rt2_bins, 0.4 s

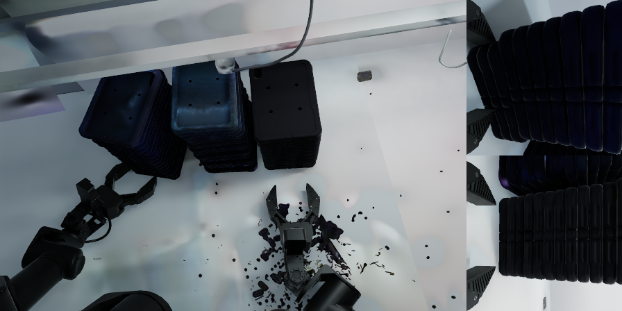R 426 122 24, 89 39 -23, 40 -91 0, 82. L 325 543 13, 91 -18 -38, -20 -98 0, 85. Camera 135 55 960, 31 25 -92, 39 -92 -12

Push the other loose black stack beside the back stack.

0 128 128 128 128 128 128 63 134 115 131 128 124 144 65
